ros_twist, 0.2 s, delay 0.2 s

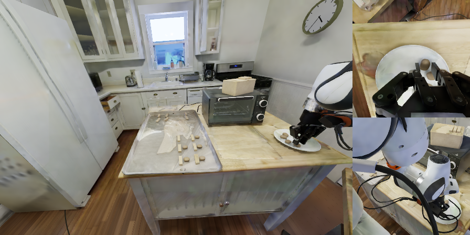R 257 -222 38, 0 0 -100, 62 78 0, 30. Camera 298 483 428, 71 -53 -47, -63 -78 -7

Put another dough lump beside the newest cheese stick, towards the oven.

twist: {linear: {x: -0.001, y: 0.004, z: -0.002}, angular: {x: 0.00, y: 0.00, z: 0.00}}
gripper: {position: 0.030}
